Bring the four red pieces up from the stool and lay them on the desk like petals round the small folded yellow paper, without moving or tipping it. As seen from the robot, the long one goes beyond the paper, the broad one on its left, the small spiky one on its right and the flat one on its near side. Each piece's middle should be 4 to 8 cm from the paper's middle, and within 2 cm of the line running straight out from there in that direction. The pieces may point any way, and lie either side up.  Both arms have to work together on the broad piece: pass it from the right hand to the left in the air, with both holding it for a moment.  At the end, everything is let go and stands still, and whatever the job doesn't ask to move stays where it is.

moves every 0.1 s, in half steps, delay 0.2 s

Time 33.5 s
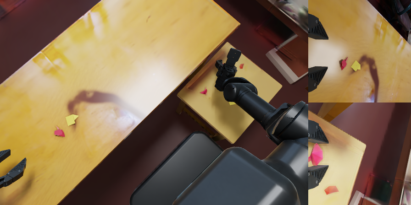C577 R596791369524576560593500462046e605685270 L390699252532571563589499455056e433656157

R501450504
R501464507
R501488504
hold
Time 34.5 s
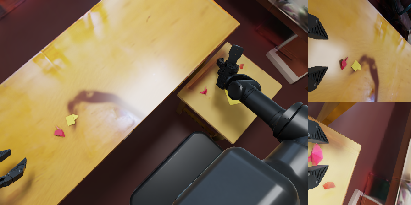C577 R595782368525577558593499462046e612683268 L390699252532571563589499455056e433656157

R483408463479480496490
R474400452473474496490
R470392448473468496490
R464394445473466496490
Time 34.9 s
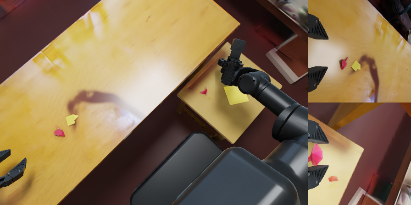C577 R592767360521585549596493472046e624676267 L390699252532571563589499455056e433656157

R459396448476464499490e540458522
R453396451479462502490e531460528
R446396458484460504490
R439396468490458504490
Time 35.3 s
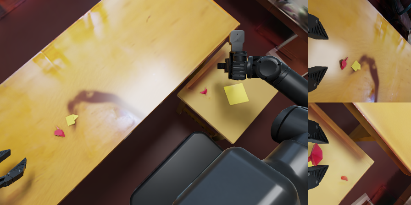C577 R584747347511593534599488499046e634666272 L390699252532571563589499455056e433656157

R429402475497458506490
R421406484503460508490
R409416489509462511490
R398422495513462513490e496458566
